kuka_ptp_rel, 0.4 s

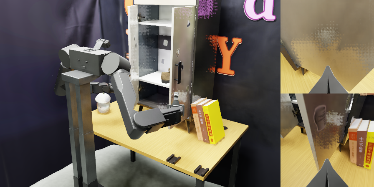R joints 31 45 -28 -99 -47 46 11, 306 -392 302, 80 53 -29, 55 -84 0, 0. L joints 12 -40 -49 114 35 16 -15, 399 99 279, 78 -57 -26, -59 -81 0, 0. Camera -984 -1206 952, 72 61 -34, 65 -76 0

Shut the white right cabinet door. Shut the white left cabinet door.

R: PTP_REL {A1 -13.69, A2 3.63, A3 10.13, A4 12.15, A5 3.13, A6 8.17, A7 -5.59}
